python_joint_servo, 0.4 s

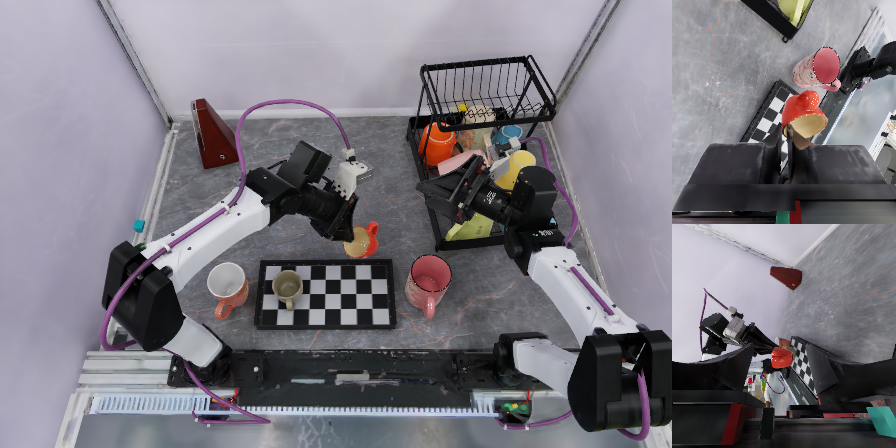R joints 4 63 36 14 -45 59, 296 -138 255, 62 76 -16, 19 -35 -92, 86. L joints -39 87 73 -40 26 2, 238 21 193, 13 -68 -72, -78 -52 34, 7. Camera -171 20 942, 50 3 -87, 1 -100 -3
right.servo_j([0.078, 1.106, 0.629, 0.236, -0.786, 1.025])
right.gripper.move(0.086)
left.servo_j([-0.678, 1.515, 1.272, -0.702, 0.461, 0.040])
left.gripper.move(0.007)

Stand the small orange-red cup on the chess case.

right.servo_j([0.016, 1.026, 0.763, -0.116, -0.700, 0.585])
right.gripper.move(0.087)
left.servo_j([-0.843, 1.724, 1.498, -1.070, 0.170, 0.006])
left.gripper.move(0.000)
